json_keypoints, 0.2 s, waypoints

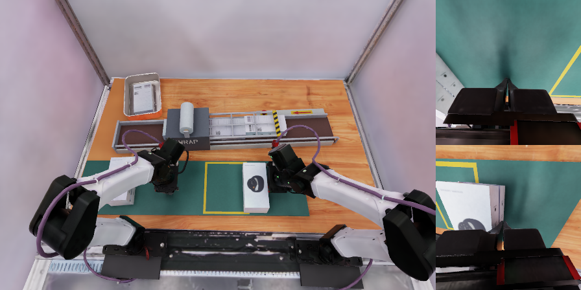R 203 -129 35, 38 27 -89, 13 -96 -24, 2. L 182 218 19, 22 2 -97, 1 -100 -2, 3. Camera -111 20 855, 50 4 -86, 5 -100 -2
{"right": {"points": [157.9, -161.2, 141.4, 201.9, -118.4, 37.8, 204.7, -139.6, 32.5]}, "left": {"points": [155.6, 215.3, 136.3, 182.4, 206.7, 19.1, 182.1, 229.4, 19.5]}}

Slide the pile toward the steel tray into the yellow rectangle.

{"right": {"points": [158.9, -159.5, 142.9, 204.0, -113.6, 40.9, 207.1, -135.7, 35.0]}, "left": {"points": [158.8, 213.0, 135.0, 187.0, 203.1, 18.2, 186.6, 226.0, 18.4]}}
